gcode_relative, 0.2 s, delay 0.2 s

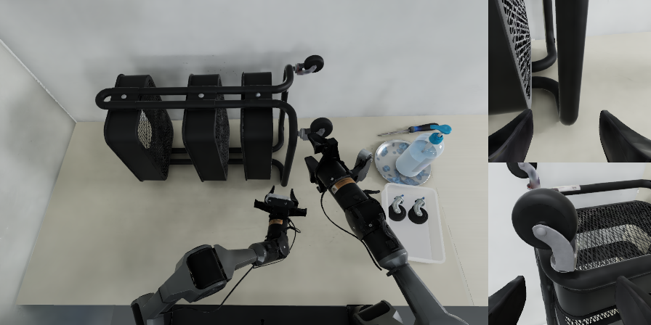R 386 -139 365, 88 36 -30, -32 -2 -95, 75. L 375 -83 95, 92 -16 -36, -18 -98 -2, 56. Camera 12 4 1034, 45 4 -89, 1 -100 -4

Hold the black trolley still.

T1 G91 G1 X9.8 Y5.3 Z0.7 A0.3 B2.4 C-0.1 S74.3
T2 G91 G1 X14.3 Y-4.7 Z-3.8 A0.0 B0.0 C0.0 S55.4
